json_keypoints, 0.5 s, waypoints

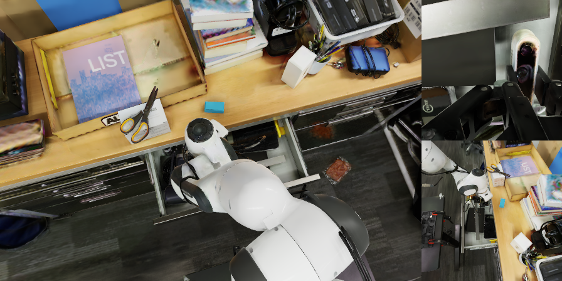R 540 174 234, 1 -2 -100, 16 99 -1, 21. Camera 268 210 1340, 29 -6 -95, -23 -97 0
{"arm": {"points": [538.3, 176.5, 353.6, 536.5, 154.1, 233.9, 543.1, 194.9, 233.3]}}

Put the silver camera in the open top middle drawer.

{"arm": {"points": [536.8, 179.4, 329.5, 539.1, 168.4, 209.6, 542.3, 188.4, 209.5]}}
